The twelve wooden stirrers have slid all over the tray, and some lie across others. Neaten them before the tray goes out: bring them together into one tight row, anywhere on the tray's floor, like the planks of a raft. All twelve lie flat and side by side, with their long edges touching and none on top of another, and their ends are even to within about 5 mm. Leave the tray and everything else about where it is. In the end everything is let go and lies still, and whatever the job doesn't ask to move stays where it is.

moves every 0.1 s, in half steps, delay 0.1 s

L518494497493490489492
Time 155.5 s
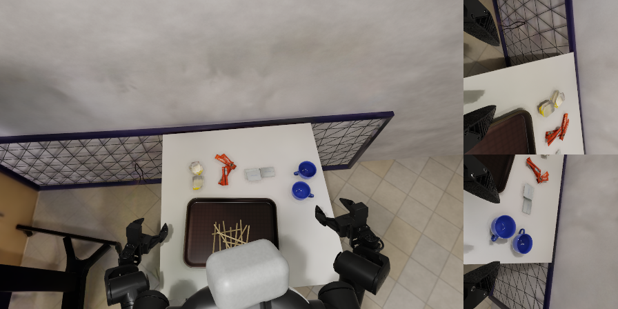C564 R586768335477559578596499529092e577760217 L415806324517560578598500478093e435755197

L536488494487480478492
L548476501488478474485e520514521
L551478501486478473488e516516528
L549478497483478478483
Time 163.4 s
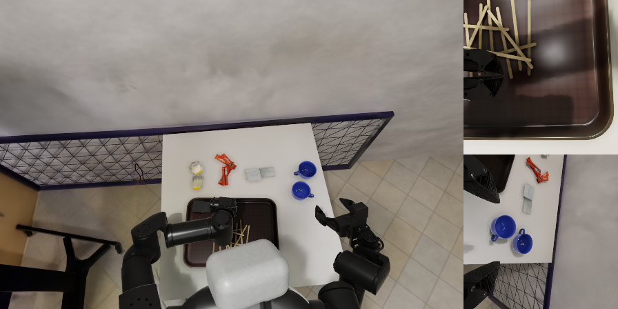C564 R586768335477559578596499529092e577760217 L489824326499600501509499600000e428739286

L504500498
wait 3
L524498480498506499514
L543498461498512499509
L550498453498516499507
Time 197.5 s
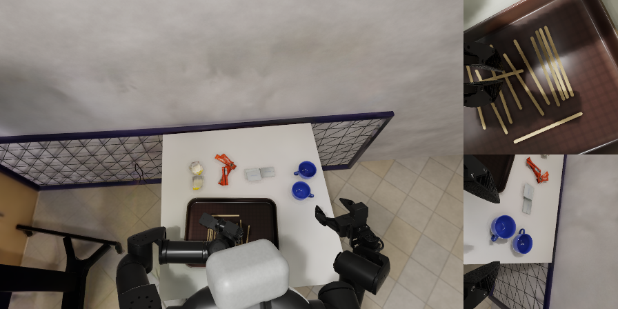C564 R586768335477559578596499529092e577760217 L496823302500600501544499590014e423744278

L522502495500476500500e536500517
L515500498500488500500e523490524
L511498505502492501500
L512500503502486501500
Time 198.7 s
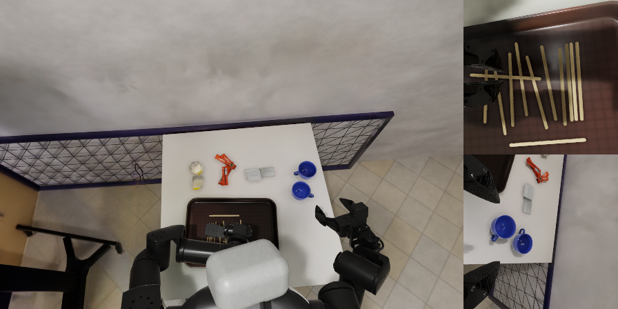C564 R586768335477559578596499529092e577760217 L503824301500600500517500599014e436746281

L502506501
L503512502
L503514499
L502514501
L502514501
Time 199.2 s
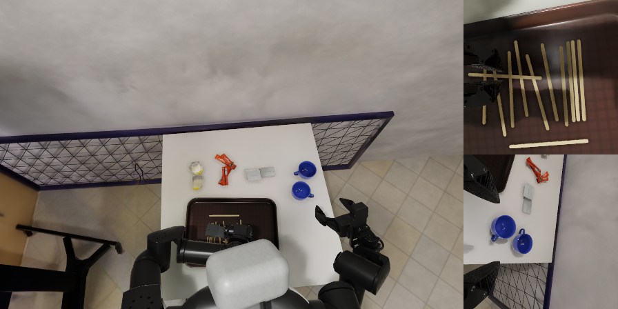C564 R586768335477559578596499529092e577760217 L504826301500600501517499598014e436747280

L500510500
L500506500
hold
hold
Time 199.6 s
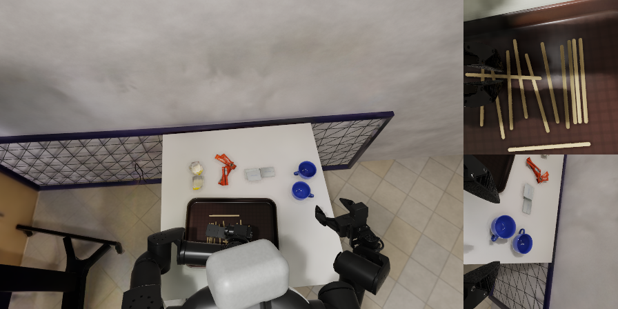C564 R586768335477559578596499529092e577760217 L504827301500600500517500598014e436748279

hold
hold
L500500500500500500486
L500500500500500500486
L500500500500500500492
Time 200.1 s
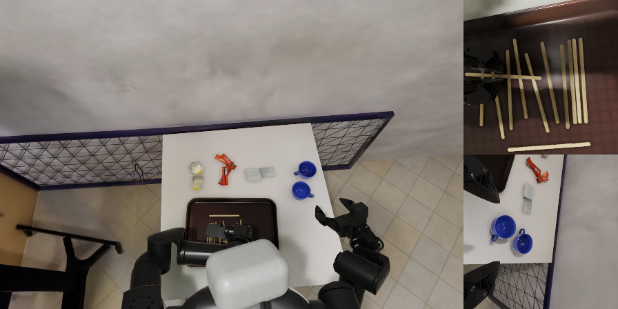C564 R586768335477559578596499529092e577760217 L504827301500600500517500598007e436748279

hold
L500488500
L500476500
L493478503500518500496
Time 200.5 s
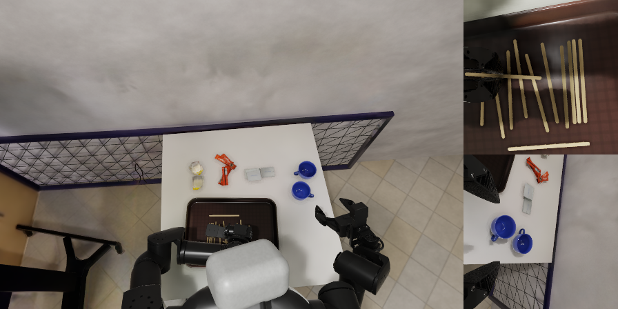C564 R586768335477559578596499529092e577760217 L504826301500600500517500599004e436747279

L485488505501534498496
L475496506500538500496
L476498504502538501496e458464523
L477498507502538501496e461460525
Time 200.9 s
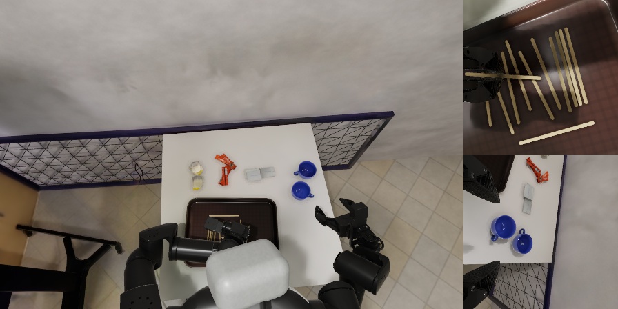C564 R586768335477559578596499529092e577760217 L502824302501600500539500592005e429743282

L476496509502540501496
L474498508502538501496
L475498506501538503496
L476500504499538502496
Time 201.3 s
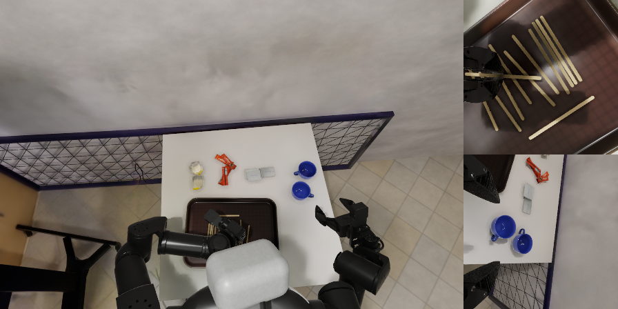C564 R586768335477559578596499529092e577760217 L498824302501600500563499577005e421736286

L477500507500538500496
L474502508502538501496
L473502509502536501496e477460514
L473504509502536501496e480462514
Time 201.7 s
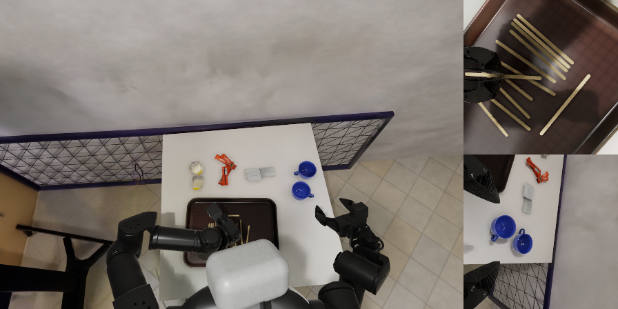C564 R586768335477559578596499529092e577760217 L494824303501600500583499556005e416729288

L472504511501538503496
L473504509501538503496
L474504512502538501496
L473506509502538501496
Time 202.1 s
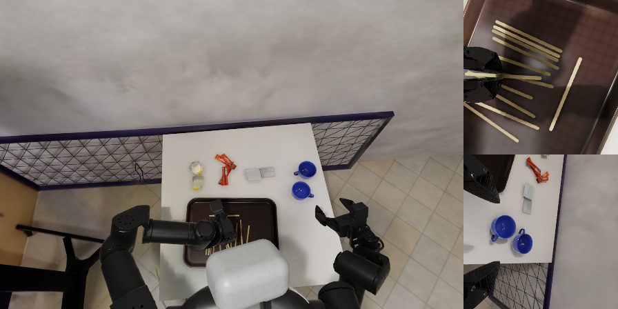C564 R586768335477559578596499529092e577760217 L490824304501600499595499531005e413723290

L472508511501536503496
L481510507501520503496
L490512508503506502496e500508496
L500510500e500512493
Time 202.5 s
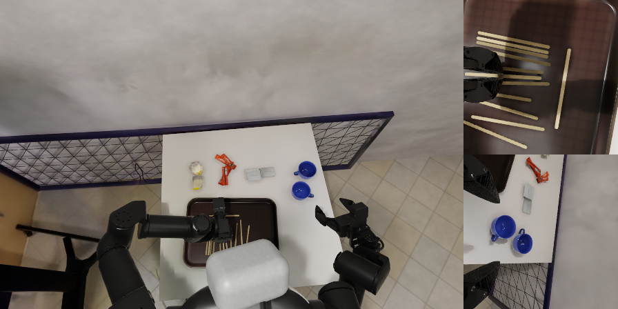C564 R586768335477559578596499529092e577760217 L486826305501600500599499512005e412719291

L498508499
L498504503500500500514
L499502502500500500505
L500490500
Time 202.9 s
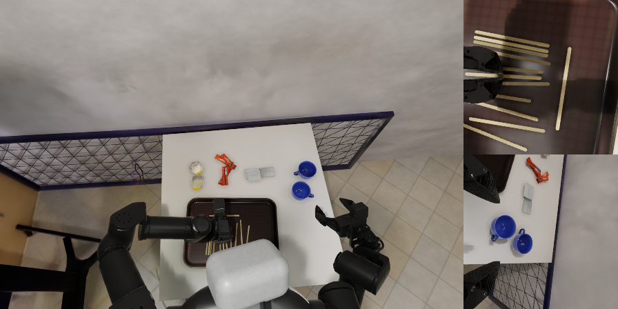C564 R586768335477559578596499529092e577760217 L486827305501600500599499511008e412721291

L500480500
L492482505500502500528
L485490509500504500528
L481498507502506501540
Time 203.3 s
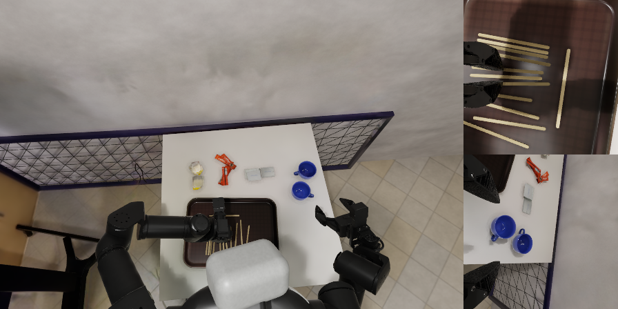C564 R586768335477559578596499529092e577760217 L485825305501600500600499510022e411719291

L480502509502506501534
L481508505500506500540
L480508509502506501537
L485508505501504503526
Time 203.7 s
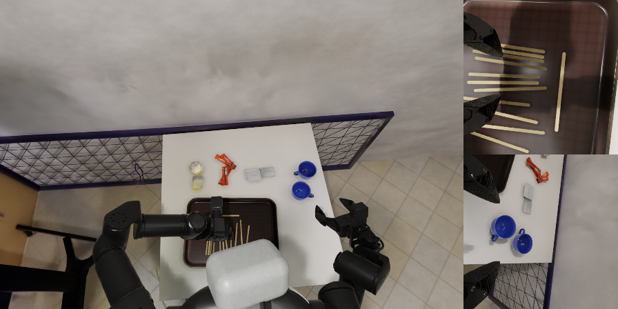C564 R586768335477559578596499529092e577760217 L482825306501600500600499506068e409718290

L490508505500502500518
L491510504500504500509
L485510505
L487510506502504501500
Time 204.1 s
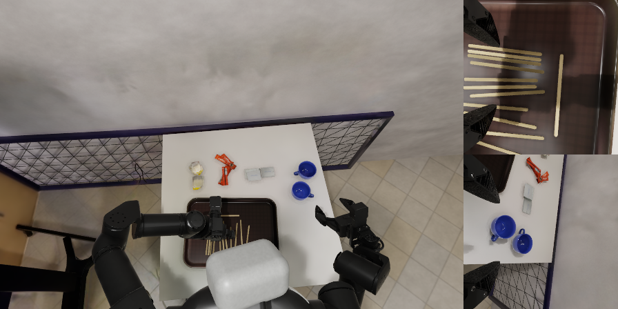C564 R586768335477559578596499529092e577760217 L480827307501600500600499503091e409718290

L491508504
L495504501
hold
hold
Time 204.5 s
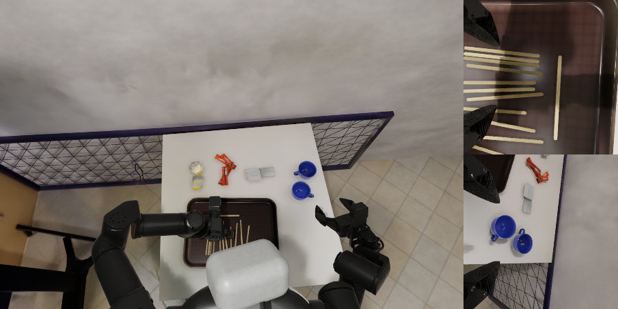C564 R586768335477559578596499529092e577760217 L479828307501600500600499502092e409718290

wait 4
L497508501
L497516501
L499520497
L500516496
L502512497
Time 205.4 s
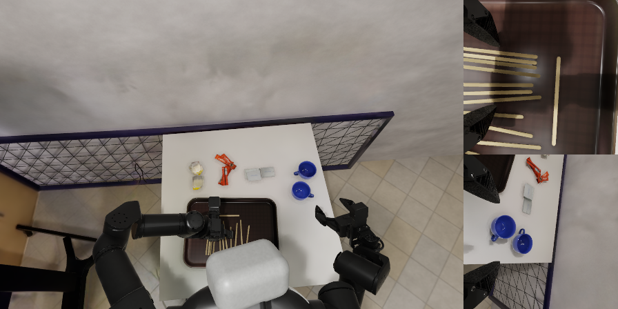C564 R586768335477559578596499529092e577760217 L479831308501600501600499502092e409718290

L502508497
L502500497497500501491
L502492497497500501491
L503488499500500500484
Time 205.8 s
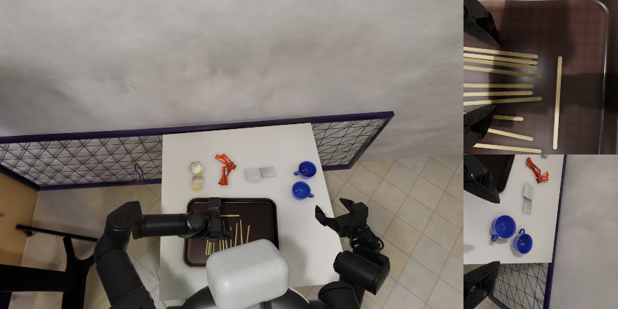C564 R586768335477559578596499529092e577760217 L478832307500600500600500502089e410719290

L503488499500500500487
L503490499500500500483
L500492500500500500488
L501492498500500500483
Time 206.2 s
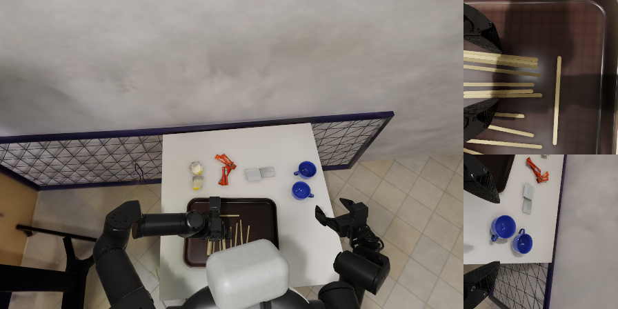C564 R586768335477559578596499529092e577760217 L479830308500600500600500502072e409718290

L498492499500500500487
L499494497500500500482
L499494497500500500487
L501496498500500500483
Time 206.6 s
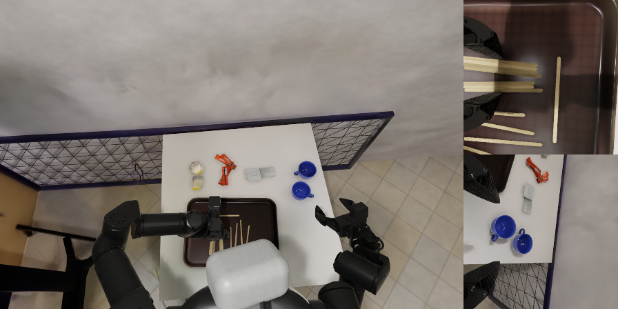C564 R586768335477559578596499529092e577760217 L479829308501600500600499501053e409717290

L500496500500498500487
L498498499499498502486
L498498499499500502490
L499500497500500500493
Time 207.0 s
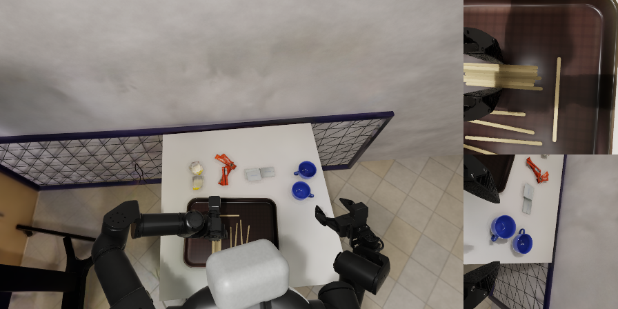C564 R586768335477559578596499529092e577760217 L479828308500600500600500502039e408717290

L501500498500500500494
L501500498500500500494
L501500498500500500504
hold
L501500498498500499514
L501500498498500499507
L500490500500500500507
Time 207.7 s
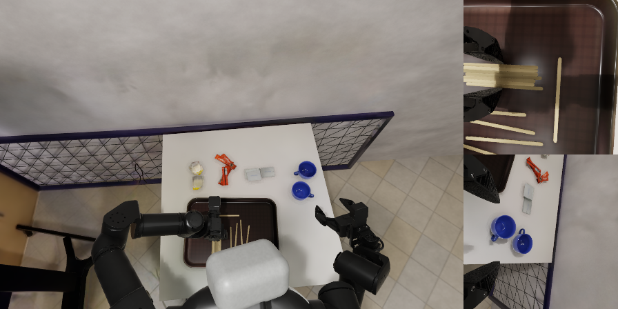C564 R586768335477559578596499529092e577760217 L479828307500600500600500502043e408717290

L501480503
L531482503500502500519
L560488502500502500519
L557494499501504498514
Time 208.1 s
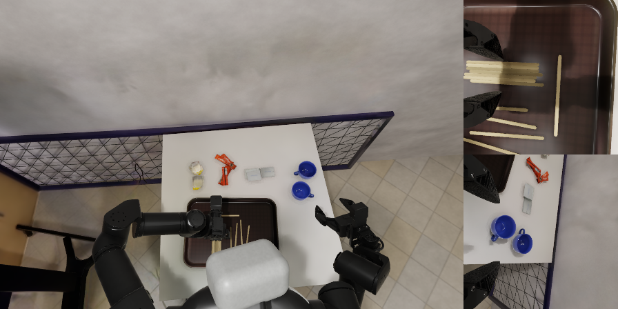C564 R586768335477559578596499529092e577760217 L482826307500600500600500501056e410717291

L552500499501504498523
L551504501500502500519
L553502497500502500514e539526505
L529502502500500500506e522520499
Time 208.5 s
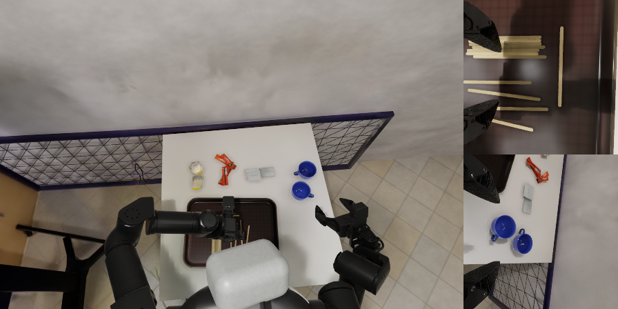C564 R586768335477559578596499529092e577760217 L493826307500600500600500499079e418720295

L526504500498500499507
L525504501500502500506
L528504501500502500505
L521504501
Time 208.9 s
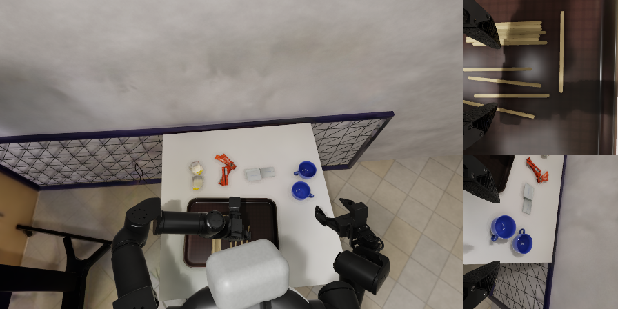C564 R586768335477559578596499529092e577760217 L499827306500600500600500498087e423723295

L515504502
L514502499
L515502502
L515502502500502500500
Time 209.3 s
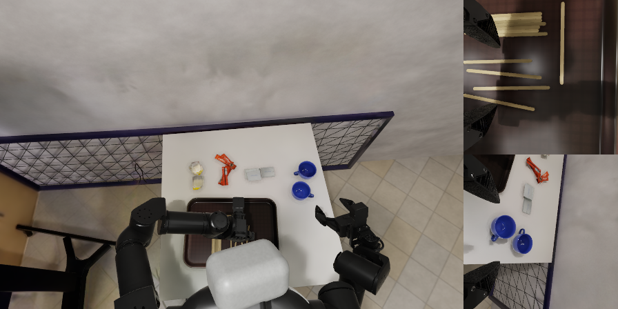C564 R586768335477559578596499529092e577760217 L502827306500600500600500498088e426724296

L513502501
L507502500
hold
hold
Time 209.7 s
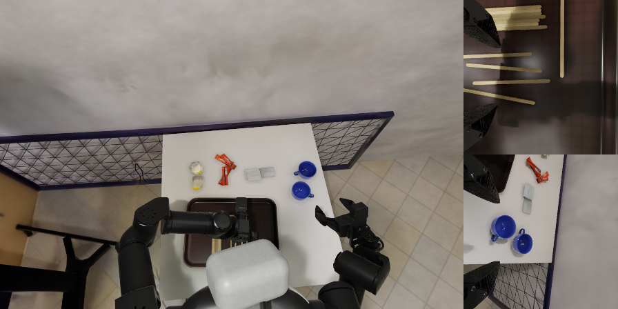C564 R586768335477559578596499529092e577760217 L504828306500600500600500497088e428724296

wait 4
L500508500
L502516501
L501518498
L499516497
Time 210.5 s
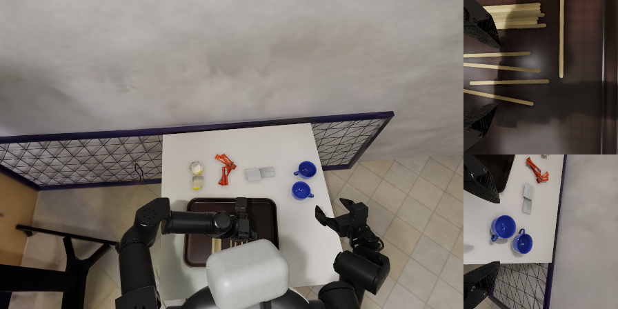C564 R586768335477559578596499529092e577760217 L504829306500600500600500497088e429725296

L498512499
L499510502
L500500500501500498492
L500494500501500498492
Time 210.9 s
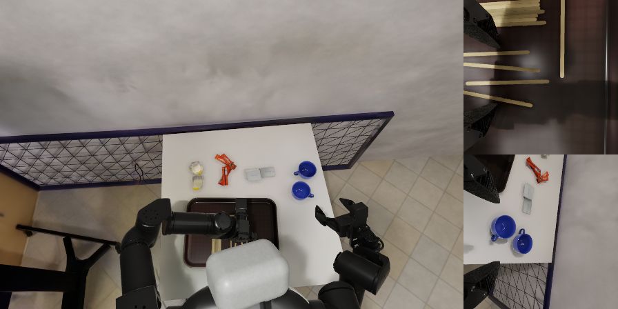C564 R586768335477559578596499529092e577760217 L504831306500600500600500497088e429726296

L500492500500500500485
L500490504500500500488
L499492502500500500483e491506495
L497492501500500500488e493508493
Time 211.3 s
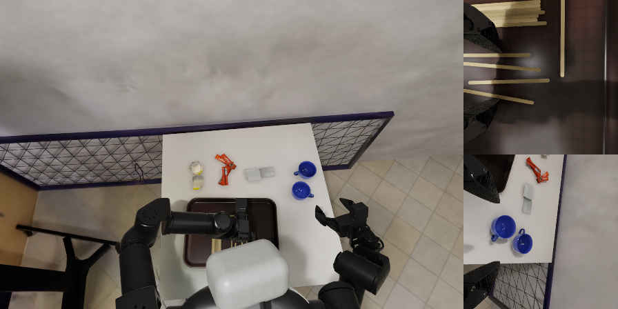C564 R586768335477559578596499529092e577760217 L504830306500600500600500497073e429725296

L500494500500500500484
L497494501500500500488
L498494499500500500483
L497496501500500500488
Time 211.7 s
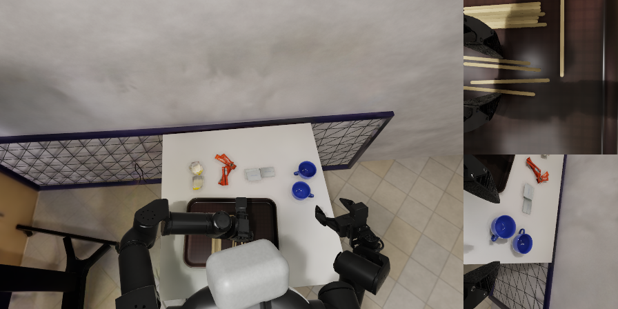C564 R586768335477559578596499529092e577760217 L504829306501600500600499497056e428726295

L497496501500500500484
L497496501500500500488
L497498501500500500483
L497498501502500501488
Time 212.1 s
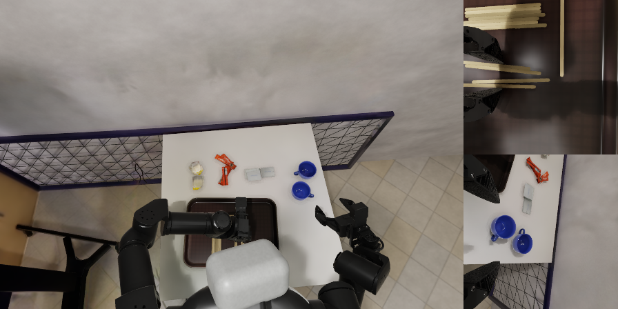C564 R586768335477559578596499529092e577760217 L504828306501600500600499497039e428726295

L496498500502500501484
L496500500500500500488
L497500501500500500492
hold
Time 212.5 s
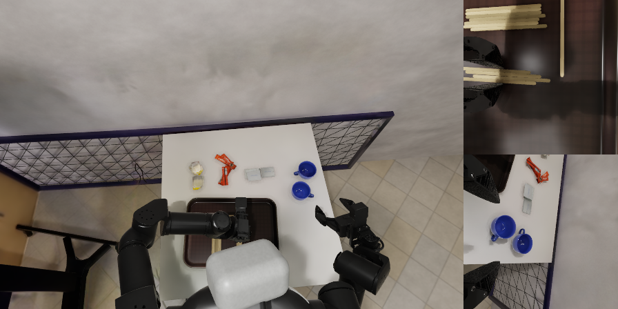C564 R586768335477559578596499529092e577760217 L504828306501600500600499497023e427726295

hold
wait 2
L499500502500500500492
L500500500500500500492
L500500500500500500493
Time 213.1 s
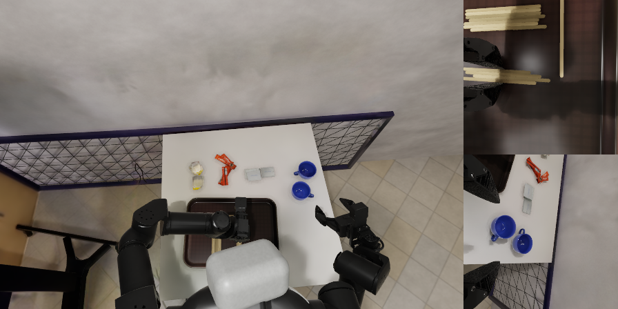C564 R586768335477559578596499529092e577760217 L504828306501600500600499497022e427726295

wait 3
L500488500
L500474500
L478474501500496500490
L462484505
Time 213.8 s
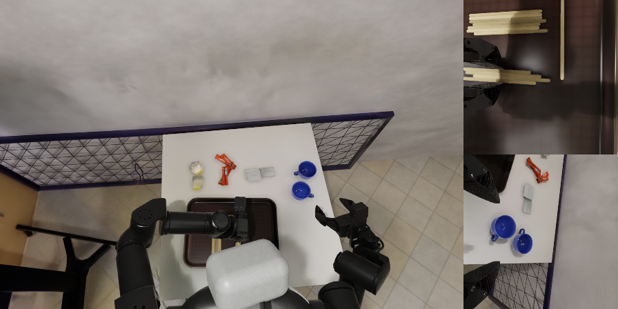C564 R586768335477559578596499529092e577760217 L503825306500600500600500497022e425725295

L453492504500494500504
L477494503
L483500501501498498490
L483502501
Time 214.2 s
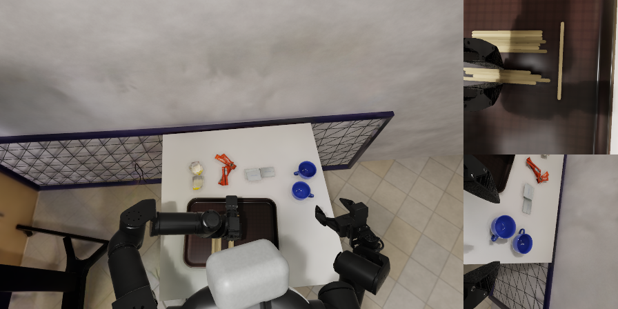C564 R586768335477559578596499529092e577760217 L495824307500600500600500501022e419723293

L478504501500498500504
L486502501
L490500501
L491500499
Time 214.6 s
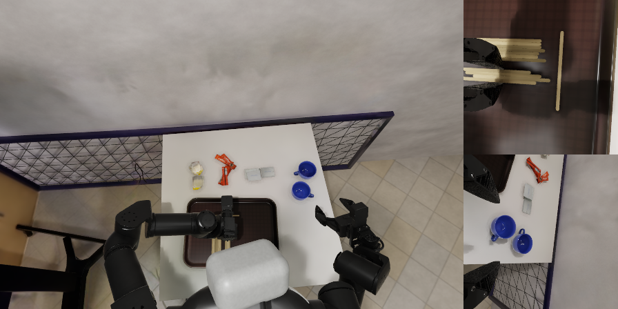C564 R586768335477559578596499529092e577760217 L491825307500600500600500502022e416722292

L493500500
L491502499499500497490
L493500500501498498504
hold
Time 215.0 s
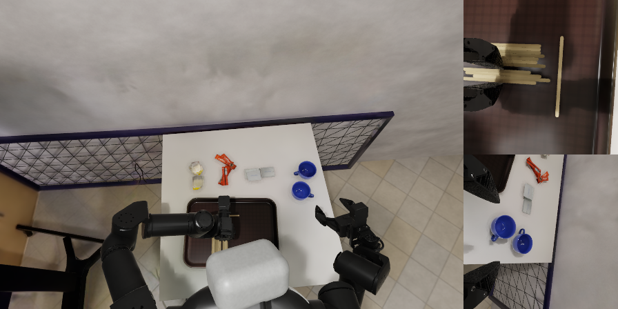C564 R586768335477559578596499529092e577760217 L488826307500600500600500503022e414722291

L504498498
L503498499498502499490
hold
L503498502501500498504
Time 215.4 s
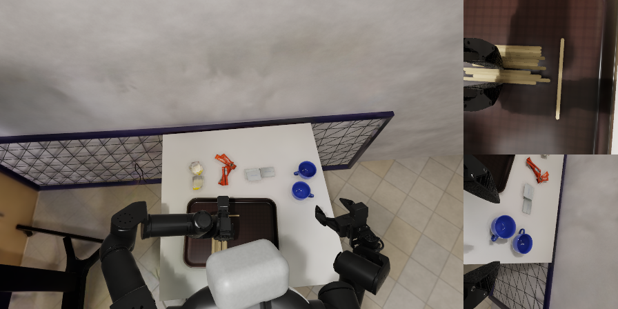C564 R586768335477559578596499529092e577760217 L488826307500600500600500503022e413722291

L506498501
hold
hold
hold
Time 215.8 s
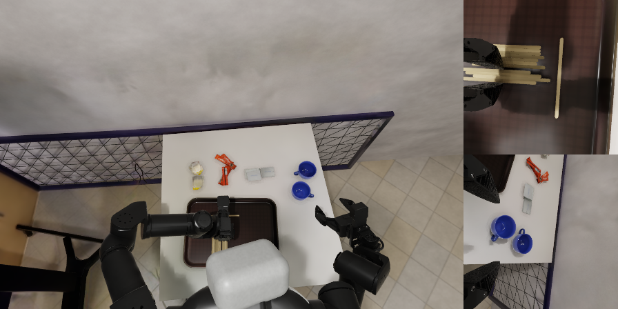C564 R586768335477559578596499529092e577760217 L488826307501600500600499503022e413722291

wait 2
L498502499
L498504499500502500500
L498506499
L497508501499500502490
L497508498499500502504
L497508498
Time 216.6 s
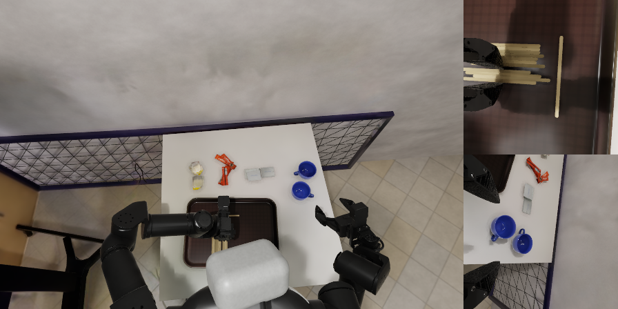C564 R586768335477559578596499529092e577760217 L488827307501600500600499502022e414722291

L498506496500500500514
L498504499
L498486499
L497468501502500501495
